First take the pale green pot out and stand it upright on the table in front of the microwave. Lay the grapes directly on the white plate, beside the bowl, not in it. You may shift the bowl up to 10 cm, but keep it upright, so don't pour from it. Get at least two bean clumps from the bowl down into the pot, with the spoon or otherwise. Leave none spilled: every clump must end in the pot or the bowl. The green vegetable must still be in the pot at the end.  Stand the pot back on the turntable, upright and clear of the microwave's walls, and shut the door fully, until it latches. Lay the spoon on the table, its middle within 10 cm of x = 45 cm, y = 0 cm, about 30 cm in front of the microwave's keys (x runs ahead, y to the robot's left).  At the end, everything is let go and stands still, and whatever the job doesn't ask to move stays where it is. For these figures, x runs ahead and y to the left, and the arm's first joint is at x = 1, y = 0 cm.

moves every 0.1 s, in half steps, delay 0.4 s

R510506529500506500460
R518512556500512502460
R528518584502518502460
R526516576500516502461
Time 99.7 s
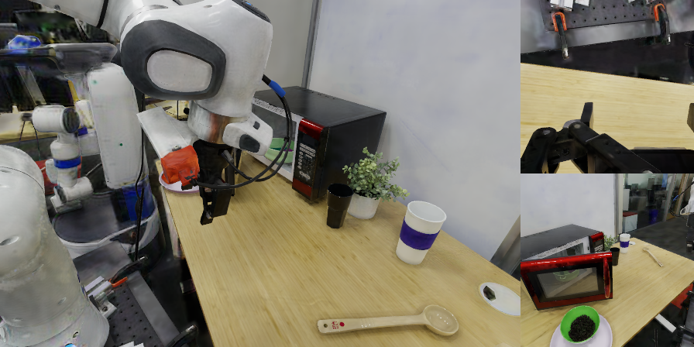C530 R470581359469595510447474581088e386482305

R529518582499518504470
R533516587501520504480
R537516597501524504489
R531514579500520502500
R534516583498520502500
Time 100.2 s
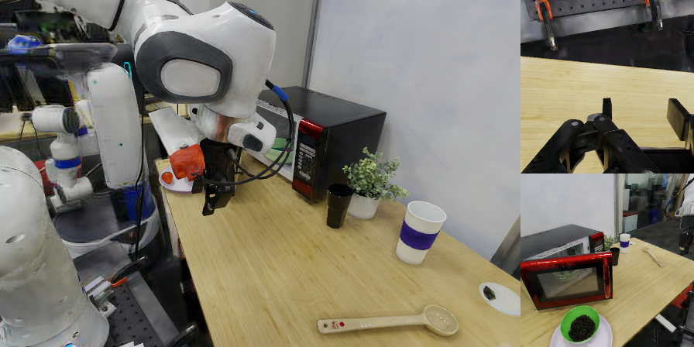C530 R473583368470594513452473584052e391479307

R535516587501522504500
R537516598501524504500
R531514581501520504500
R532516583500520502500
R535518587500522502500
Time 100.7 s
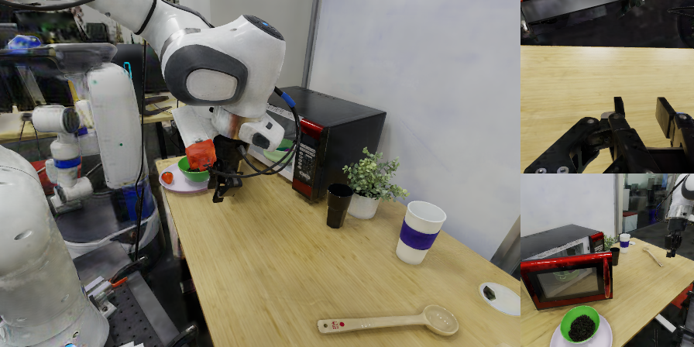C530 R477586381470594517461472588036e401476314

R537518597501524504500
R529514582501520504500
R532516585501520504500
R535518589500520502500
R537520598500524502500
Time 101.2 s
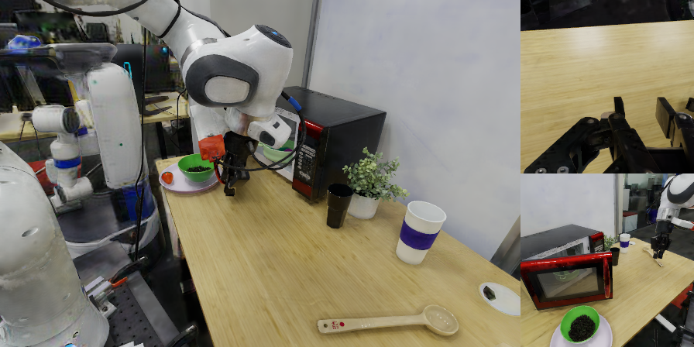C530 R482589395471593521472471591036e410474323

R530516584500520502500
R531518588501520504500
R533518591503522504500
R537518598503524504500
R532516583502520502500
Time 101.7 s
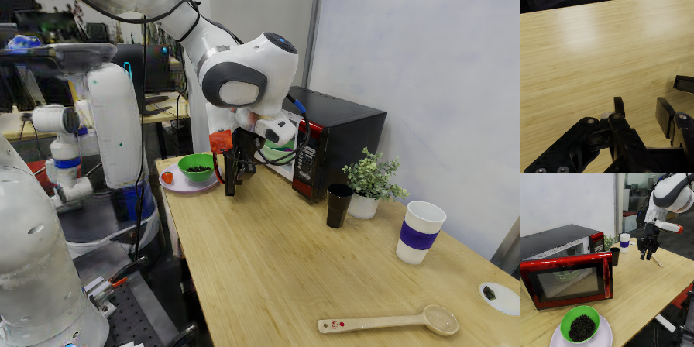C530 R487592410472593524482470594036e418474332

R530518586500520502500
R533518589502522502500
R535520599503526504500
R530516584503522504500
R531518588503522504500
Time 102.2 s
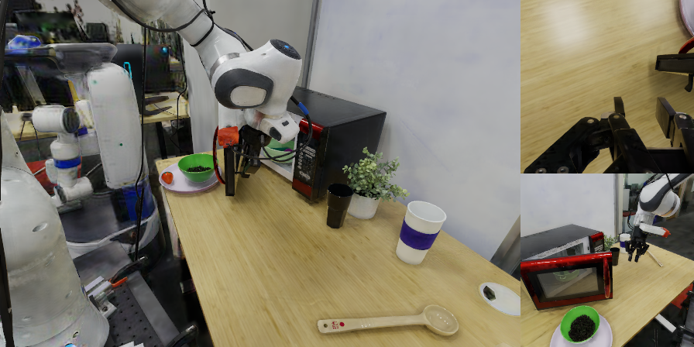C530 R491595422474593527491469595036e425476340

R533520591505524503500
R538520600505528503500
R530518584505524503500
R530520586505524503500
R532520591505526503500
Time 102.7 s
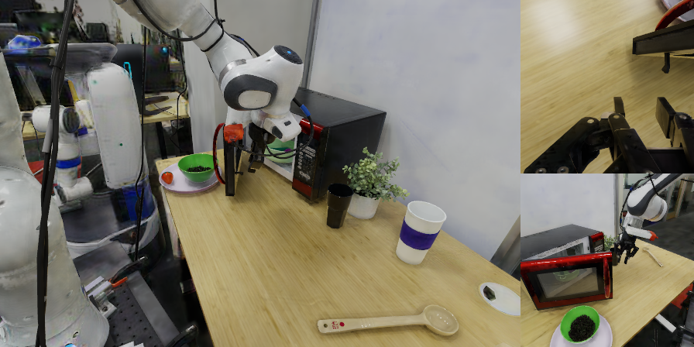C530 R497599437476592531503469595036e432479350

R535520599507528503500
R530518586507524503500
R531520588507526503500
R533522591507528503500
R534520595507530503500
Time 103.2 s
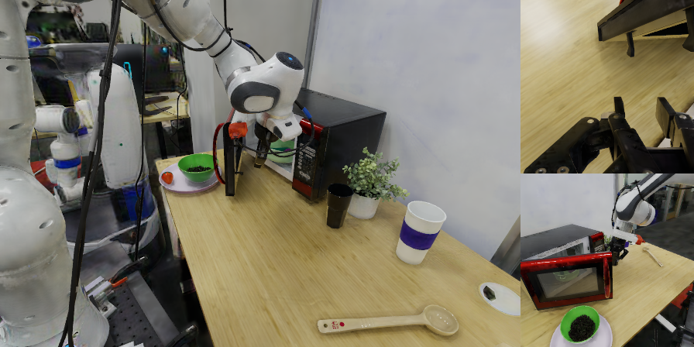C530 R501603451480591536516467593036e437484359

R528518584507526503500
R527518578507524503500
R525514568507522503500
R523512563507520503500
R520508555507518503500
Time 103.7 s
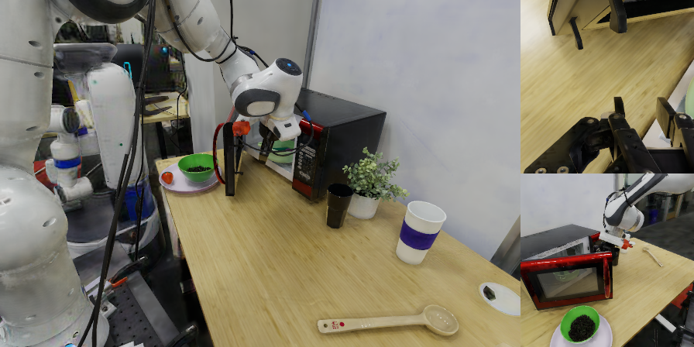C530 R506606465485590541528464589036e441490367

R518506547507516503500
R515504542505516503500
R512504536505514503500
R511502534504512501500
R509502533504512501500
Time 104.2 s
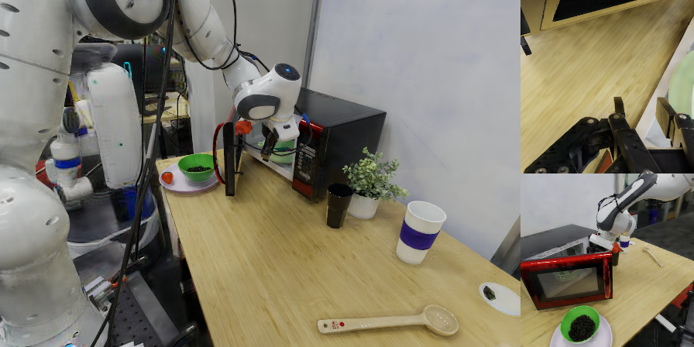C530 R510609475489589545537462585036e444495373

R509502531504512501500
R508502527504510501500
R506500521504508501500
R505498515504508501500
R503498514503506504500
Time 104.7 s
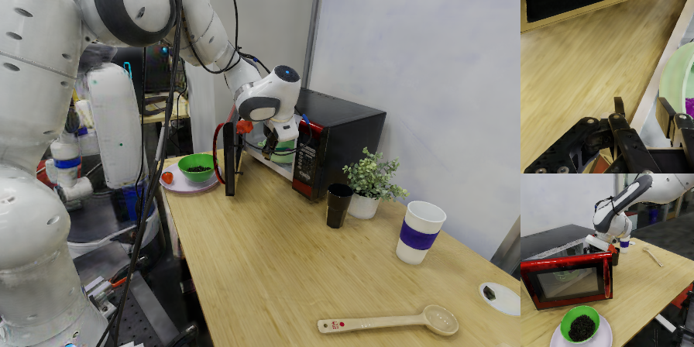C530 R511611479491588546541461582036e445497375

R502496512503506504500
R501496512502506502500
R500498510
R499498506
hold
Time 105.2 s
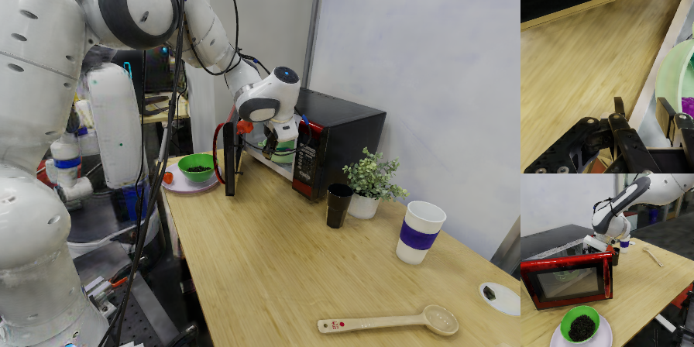C530 R512611481492588547543461581036e445498376

hold
hold
hold
R508504527
R513510554500498498500
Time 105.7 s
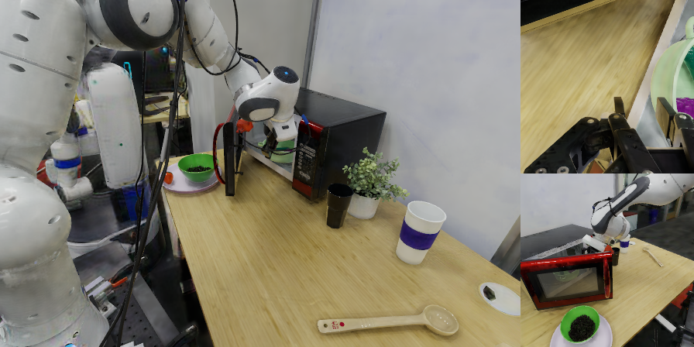C530 R512611482492587548545460580036e445499377

R520514574
R517516562
R517524552494500499500
R516526539492502500500
R515526534490504500500
R514524528490504500500
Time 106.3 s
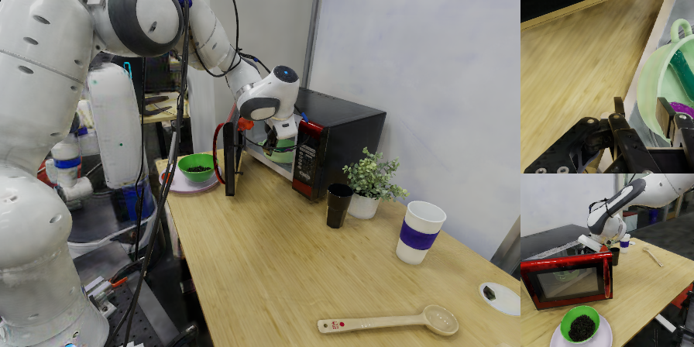C530 R513610488493587549546459579036e446501379

R512520520490502500500
R509518512492500500500
R509518504492498500500
R506520501492496500500
R506520499492496500500
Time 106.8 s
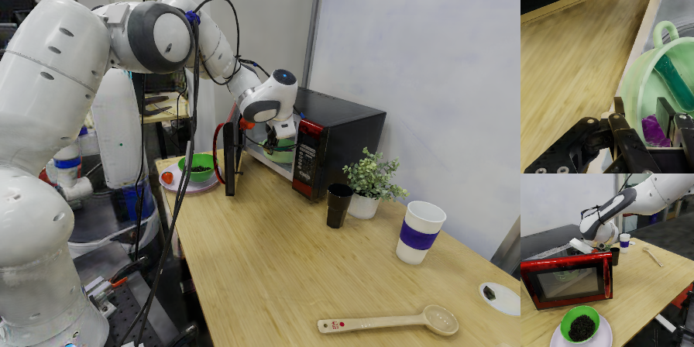C530 R515614497494587549548459577036e447509385

R504520497492496500500
R503516495492496500500
R503510493492496500484
R504506491492496500484
R504502489491496498487
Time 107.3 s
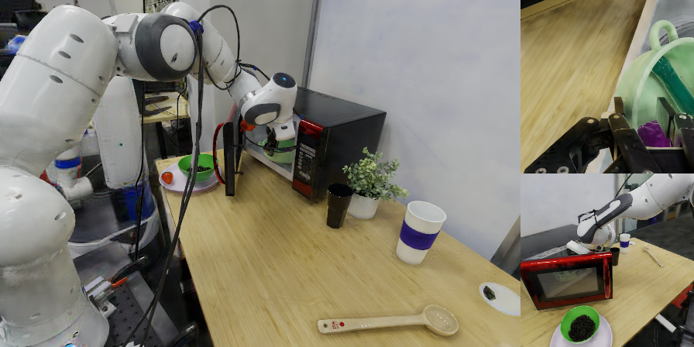C530 R515618501495587549550460577036e448513388

R504502489491496498500
R503502487492496500500
R502502489494496499500
R503502493
R501502496
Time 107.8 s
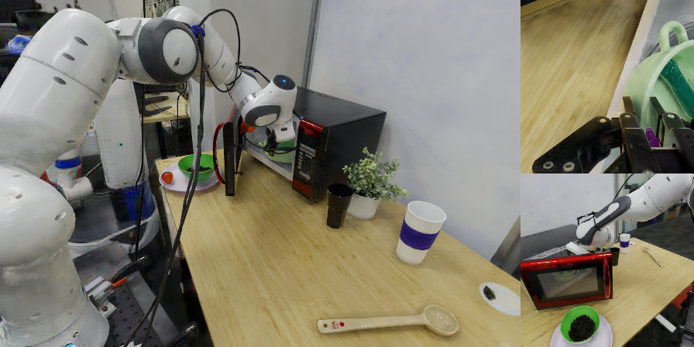C530 R515619502495587549550460577020e449514389

hold
hold
hold
R500500500500502500491
R500500500500502500491
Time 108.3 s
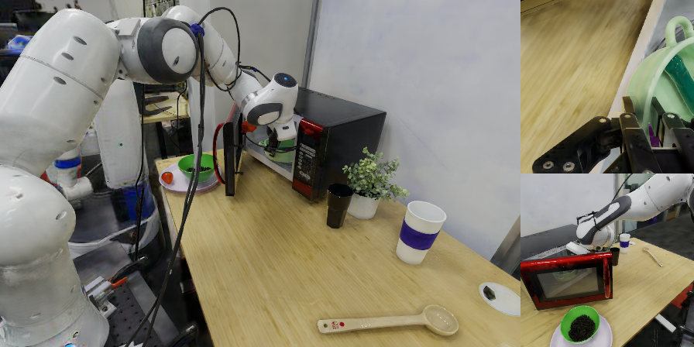C530 R516619500494589546548462579020e448514389

R500498500500500500494
hold
hold
hold
hold
hold
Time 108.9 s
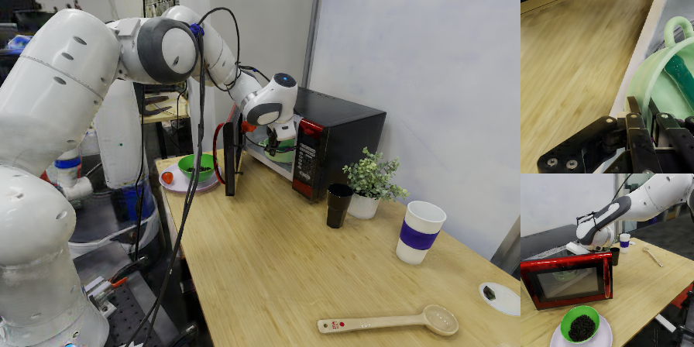C530 R516619500494589546548462579011e448514389

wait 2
R500500498500500500488
R500500498500500500488
R500500498500500500491
R500500500502500500494
R500498500502500500495
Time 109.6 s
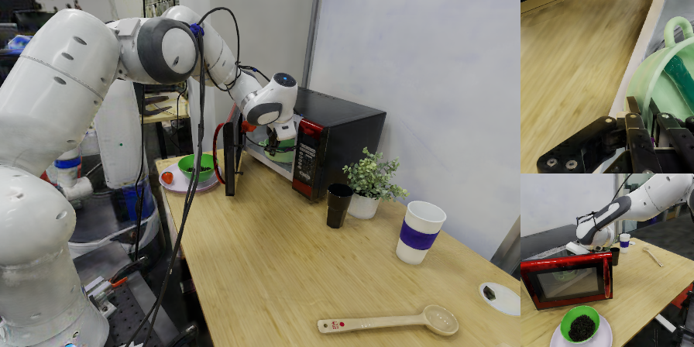C530 R516619500494589546548462579011e448514389

R500498500502500500495
hold
hold
hold
hold
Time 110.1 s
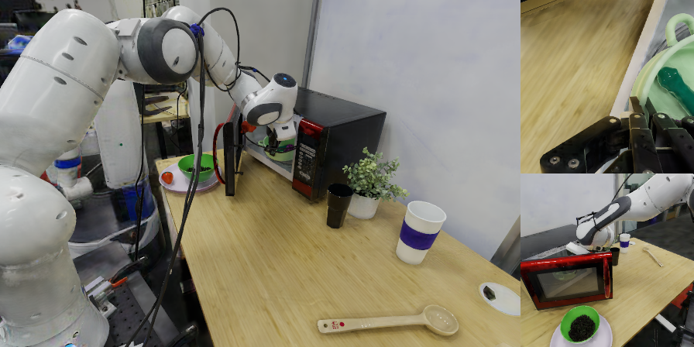C530 R516620500494589545548463579006e448514389

hold
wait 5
R498496500
R490482492500494500495
R482468483498488498495
R477462470494474493495
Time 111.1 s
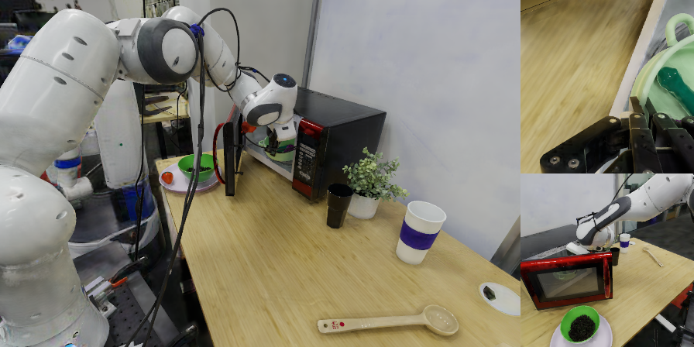C530 R516620500495589546548462579006e448514389

R475460458492464489495
R475466448489454486495
R475472442485450485495
R479478439485448485495
R481482439484448483495
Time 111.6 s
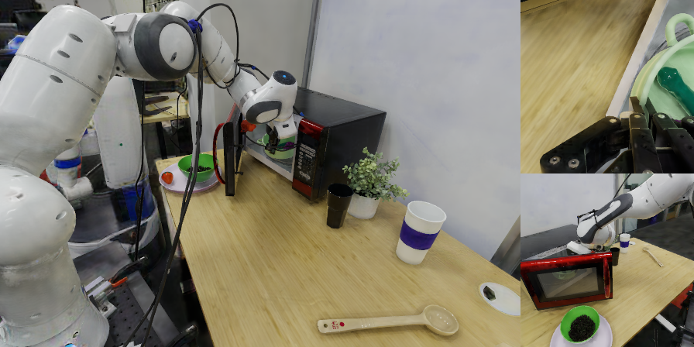C530 R515617500495589546544461581006e448512388

R484482436484448483495
R486482433484448483495
R488480423482448483495
R490478414483448485495
R495476401483452487495
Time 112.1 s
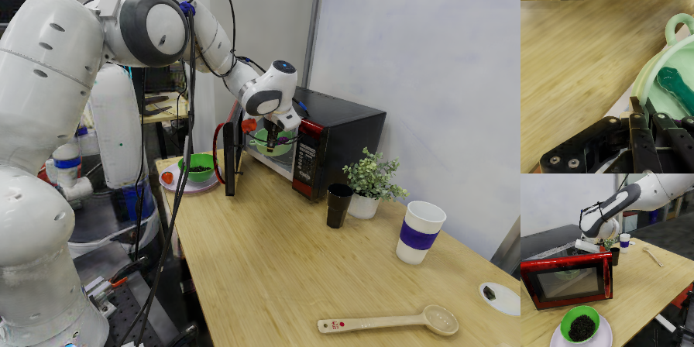C530 R512612492491592539511462592006e446505383

R499474390483456489495
R501476400484464491495
R502478395484470493495
R506478394485474495495
R507480396485478497495
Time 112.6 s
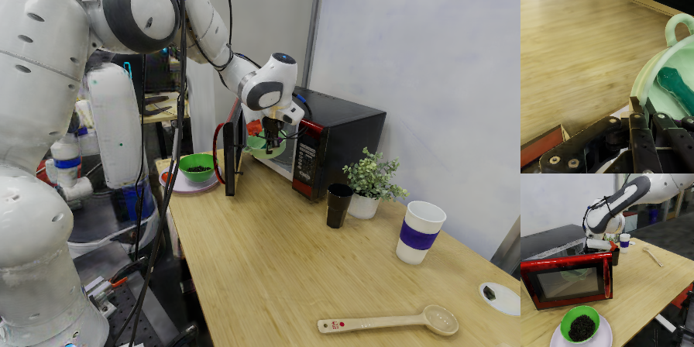C530 R511609480490595530478469592006e445499378

R512480391485482499495
R515480388486484501495
R516480392486486501495
R518482390486488503495
R517484388486490503495
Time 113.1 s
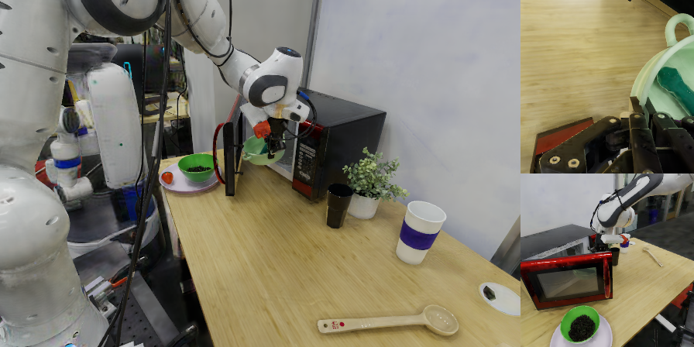C530 R511606466489597523462474589006e443493371

R514488393488492502495
R512494391489498506495
R507500388491500508495
R504504395492502510495
R495518401497510513495
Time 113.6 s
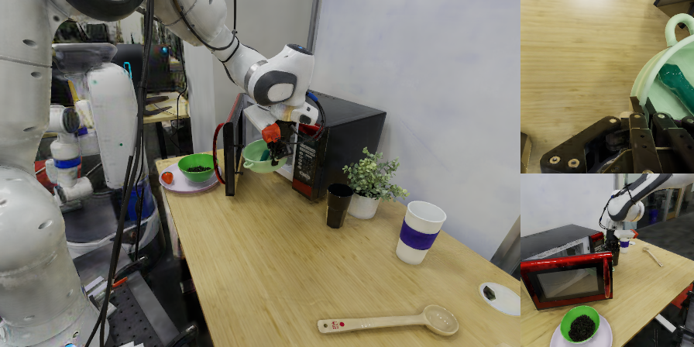C530 R513603449486597518455477586006e442488364

R485530409502518518495
R480532423504520520495
R471540430504520518495
R466544436503518516495
R464544444503516514495
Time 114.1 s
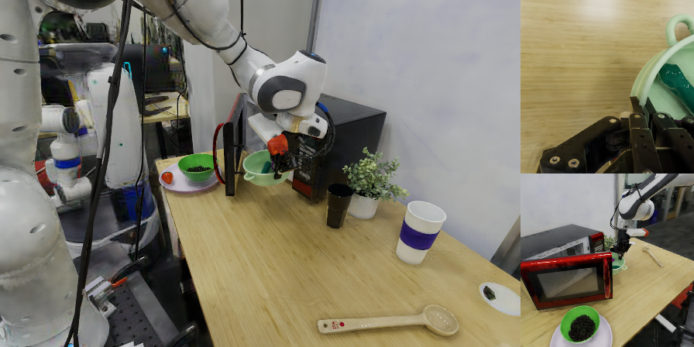C530 R514606430480597515457477587006e441485357

R460546447502508508495
R456546448
R457540452500500502495
R451540453498494498495
R448540456497490496495
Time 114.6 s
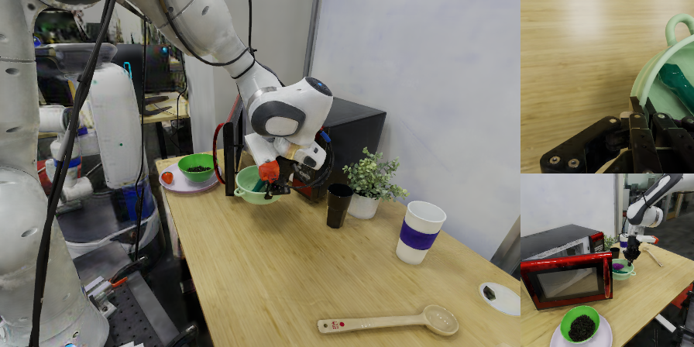C530 R507615418470593520468471590006e442484354

R451536461497488496495
R455536469497488495495
R464532475497488495495
R474528481497488495495
R485518489497492496495
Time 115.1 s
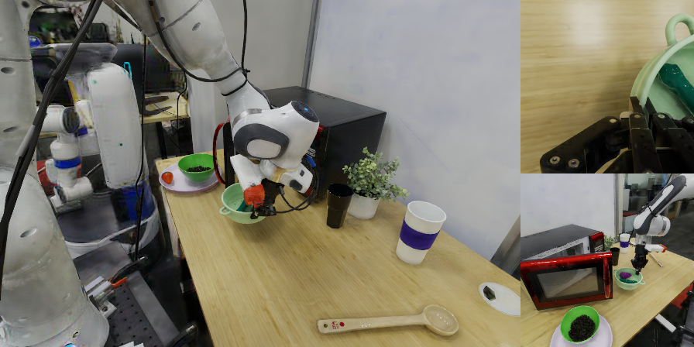C530 R497626408468593517465471589006e441483353

R497516495497492496495
R506516499497494496495
R510518500497494496495
R511522502497494496495
R513520501497494496495
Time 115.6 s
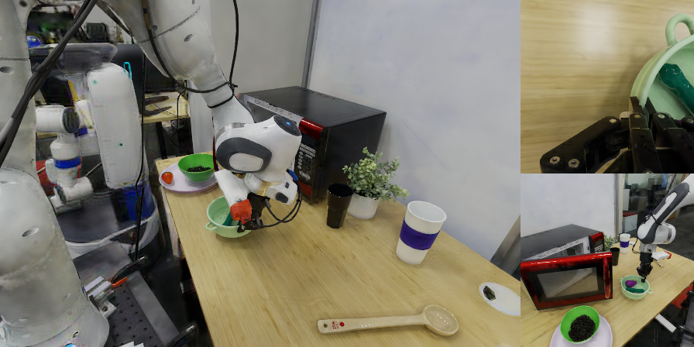C530 R488632403468594513458473587006e440483354

R515522503
R515522505
R518524506
R518520506
R518514508
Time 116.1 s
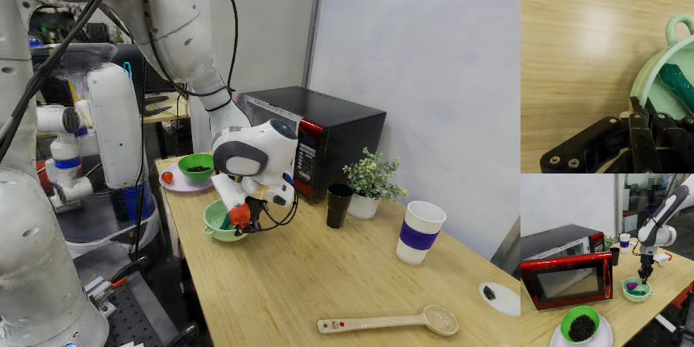C530 R487635402468594512454474585006e440484354

R519510510
R519506510
R519506512
R519506512
R517506511
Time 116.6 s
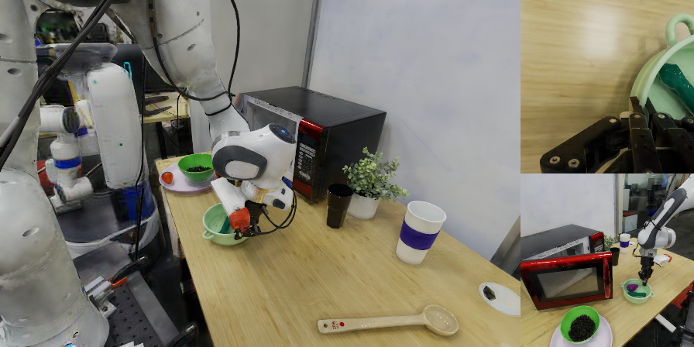C530 R486637401468594511453474584006e442485356

R514506509
R509504506
R506504501
R504504499
R502504498
R499504496
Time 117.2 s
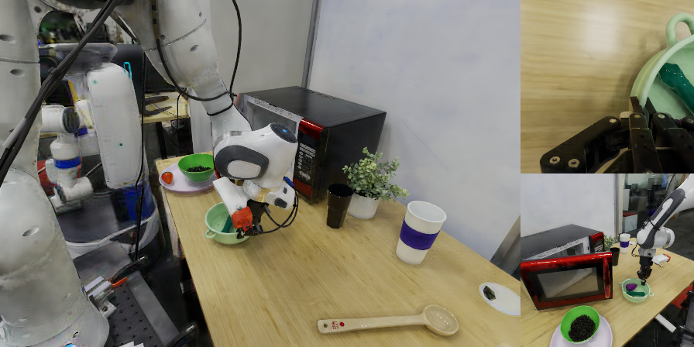C530 R488638403469594511453474584006e442485356

R499504496
R499504496
R499504496
R499504496
R499504496
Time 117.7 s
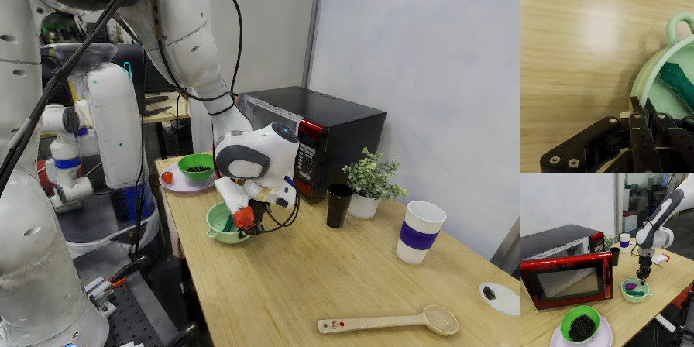C530 R489638403469594511453475584006e443485357

R499504496
R499504496
R497504496498502500514
R497504496498502500508
R497504496498502500507
hold
R500492502
R501488504
R500488502
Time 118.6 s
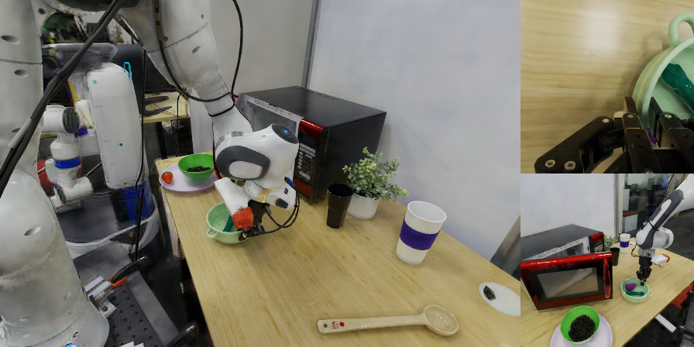C530 R489639403469594511454475585015e443486357

R498490500
R498490498
R498492498
R495494497
R495496495500500502511
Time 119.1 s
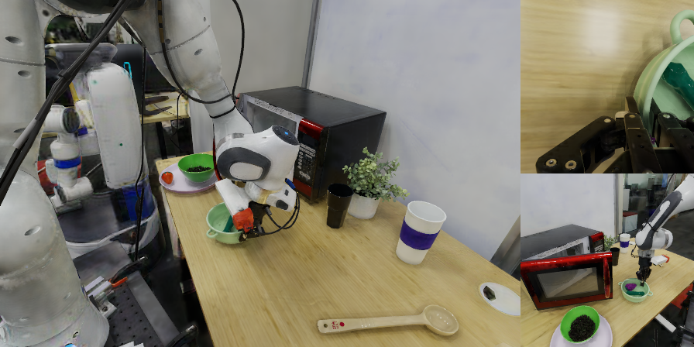C530 R489639403469594510454475585013e443486358

R492498493500498502511
R495500495500498502509
R495500497
hold
hold
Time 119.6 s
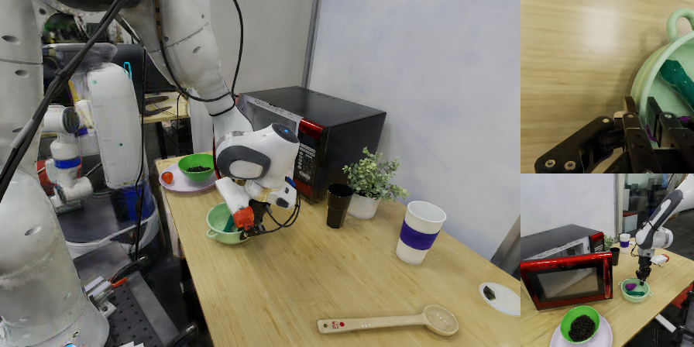C530 R489638403469595511454475585020e443486357

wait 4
R514460497499494496500
R525422495500488490500
R526414507498478480500
R521418520496472472500
R499444545495466466500
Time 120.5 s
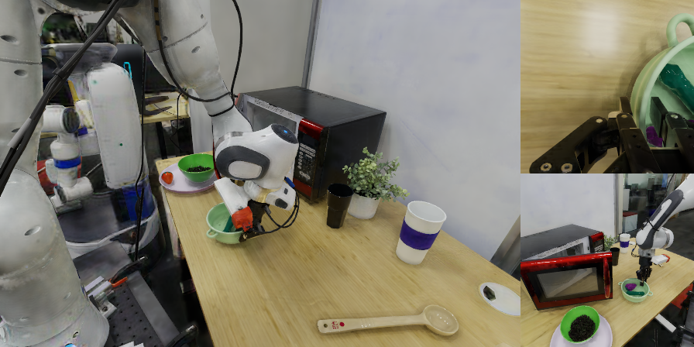C530 R489638403469594511454475585025e442485357

R480470559493466465500
R479492556494476471500
R481506553497482476525
R487514546498488480525
R494514540498490482522
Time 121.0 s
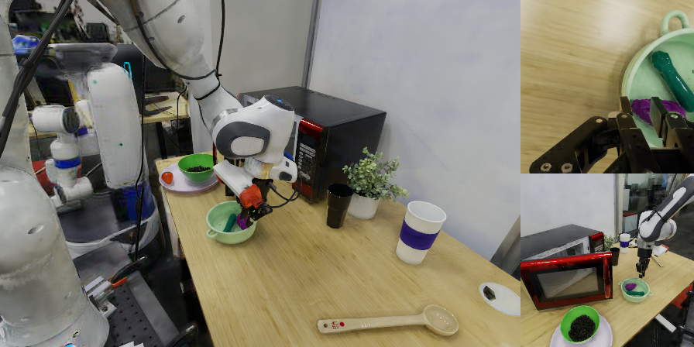C530 R493625406480598505437483575025e435481351

R496516540499492484513
R496516538499494486500
R497518535499496488500
R499518533498498490500
R498520531498498490500
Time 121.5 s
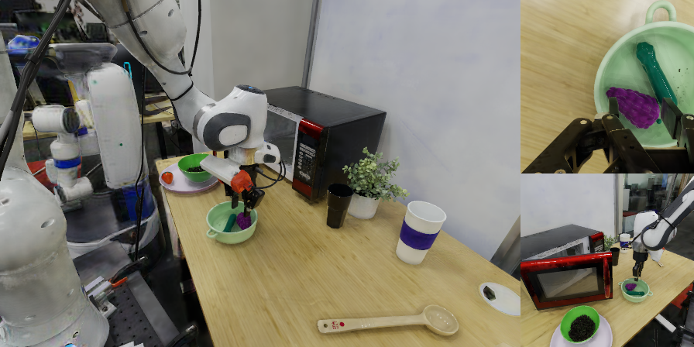C530 R488624414491600501425493566048e431480352

R501520533498498490500
R501518533500498490500
R504516530502452491500
R505516525503412493500
R506514519503416495500
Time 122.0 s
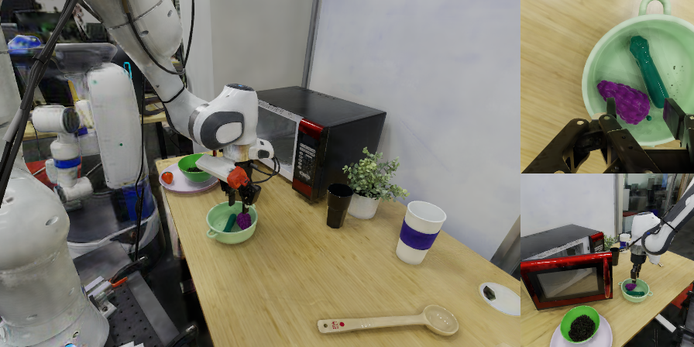C530 R487625417496600500422497563050e431480353

R511514514502396498500
R513514512504378497500
R513514512502402498500
R513514514502438498500
R511512514502470498500
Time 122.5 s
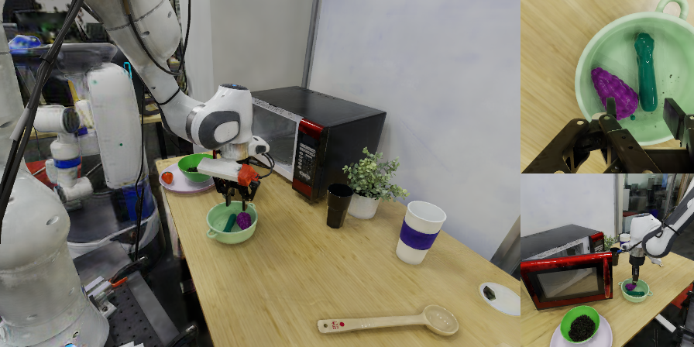C530 R485625420498600499405499533050e431480354

R510512516502484498500
R510512516502492498500
R511512514502494498500
R511512514
R510510510
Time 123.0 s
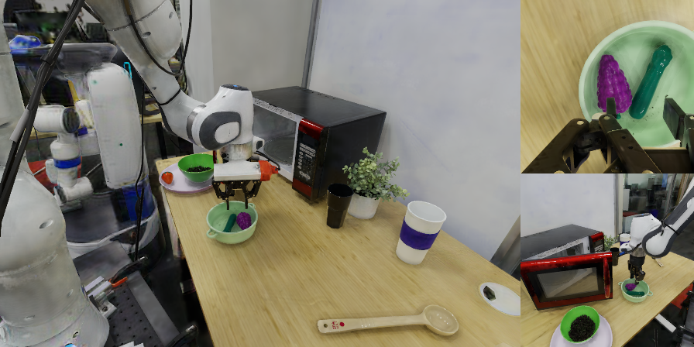C530 R486625419498600499401498488050e431480354

R508506507
R503502504
hold
hold
R498496498
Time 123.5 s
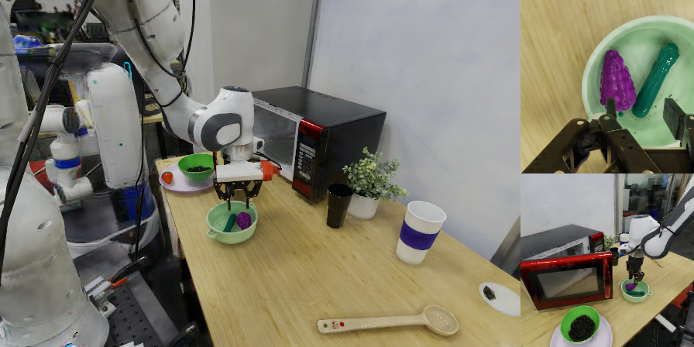C530 R487627421499600500401499485050e433481355

R498496498
R498496498
R498496498
R498496498
R498496498
R498496498
R505514493497498484500
R512534487491494469500
R511552485491496469500
R503562487493498477500
R501554494498500488500
R507548496499502494500
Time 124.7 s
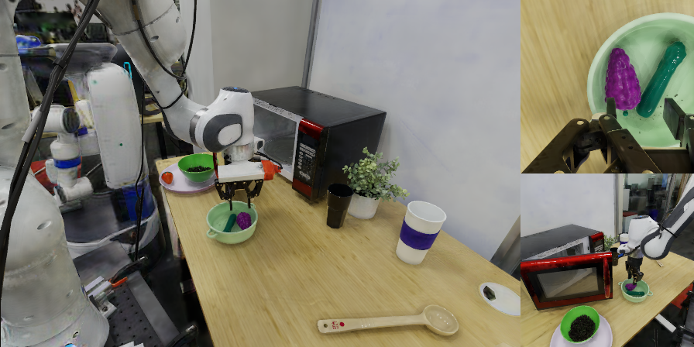C530 R488627421503600499402503483050e433482356

R510542498
R510536498
R510534500
R511532502
R511530504
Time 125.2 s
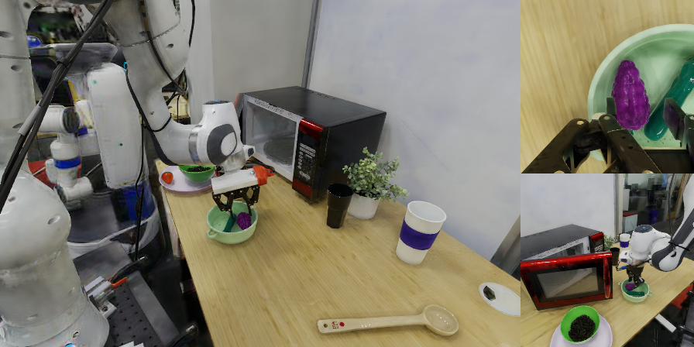C530 R489635419515599497403514479050e435484360

R511530504
R511530504499506496500
R509526502497504496495
R507522503498504498495
R507516503
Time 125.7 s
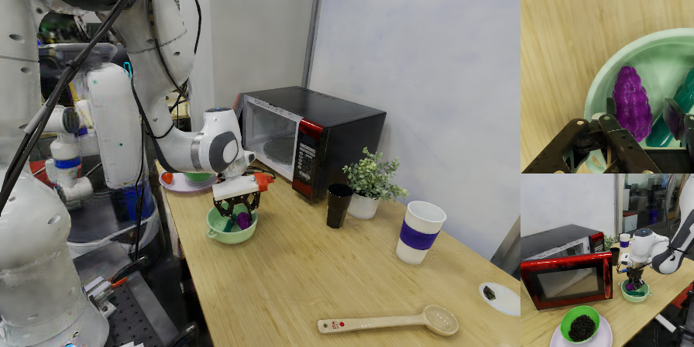C530 R489639419515599497403514479050e437486363

R507512503
R507512503
R507512503
R507510503
R505508503
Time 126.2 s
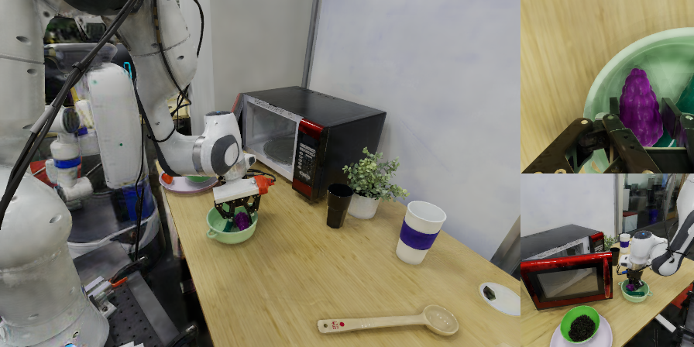C530 R490641419516599496403515479045e438487365

R502506502
hold
R500500500500502500460
R500498500500500500460
R500498500500500500460
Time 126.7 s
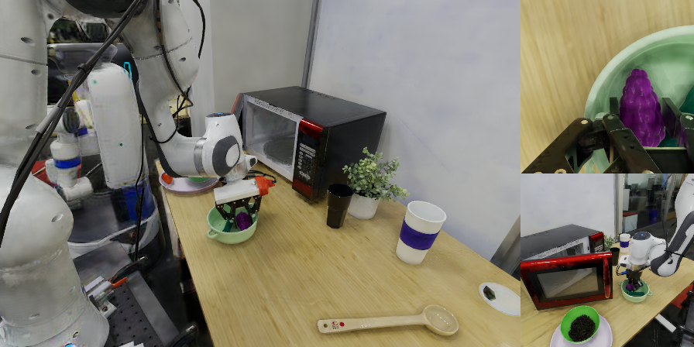C530 R491642419516599496403515480045e438488366

R500498498500500500463
R498498498500500500463
R498498498500500500463
hold
hold
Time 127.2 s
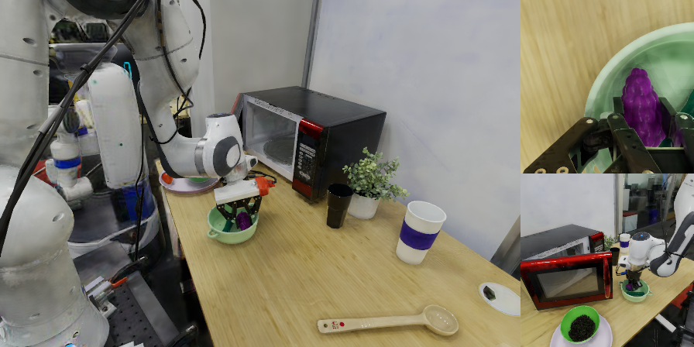C530 R491643419516599496403515481038e438488366

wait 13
R496472499
R492446502
R470410511502498500490
R448384517502494500490
R424392526506492501490
R409412532508490500490
R404434530509490502490
